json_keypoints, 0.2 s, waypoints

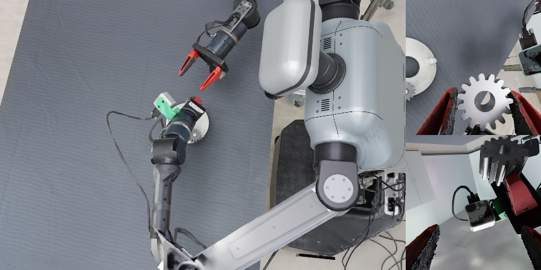R 337 -52 297, 54 82 -16, -78 57 26, 68. L 332 7 242, -13 -76 -64, -54 -49 69, 42. Camera 263 444 1408, 3 -29 -96, -99 -11 0
{"right": {"points": [272.0, -150.9, 315.4, 371.7, -76.8, 285.6, 302.9, -27.2, 307.9]}, "left": {"points": [347.8, 97.7, 318.6, 315.6, -8.2, 263.0, 348.7, 22.1, 220.4]}}

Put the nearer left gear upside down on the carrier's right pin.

{"right": {"points": [272.4, -151.8, 316.1, 371.2, -76.9, 285.5, 302.3, -27.9, 308.5]}, "left": {"points": [374.4, 95.3, 324.3, 349.1, -18.3, 286.6, 362.4, 2.2, 245.8]}}
